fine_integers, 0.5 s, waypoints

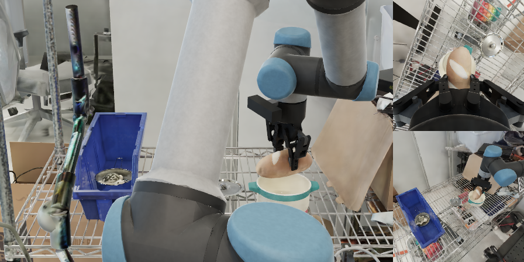R 698 -79 113, 11 -1 -99, 85 53 9, 44. Camera -595 68 665, 94 4 -35, 4 -100 0
69798,-7861,11312,14811,26576,681,4416

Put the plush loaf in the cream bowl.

69636,-7580,8497,14839,26635,657,456
